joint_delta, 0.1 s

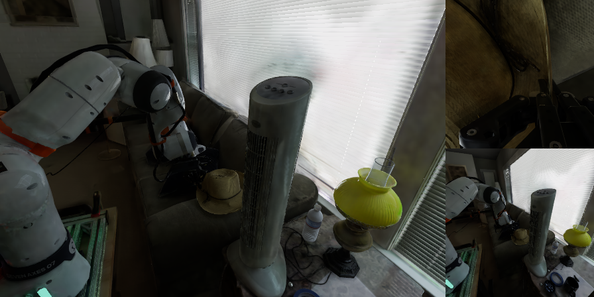R joints 31 56 15 -98 -54 144 25, 478 417 159, 24 -19 -95, -83 46 -30, 7. Camera 268 -457 856, 31 82 -47, 94 -34 2

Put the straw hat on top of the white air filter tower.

R497497502494501505495493
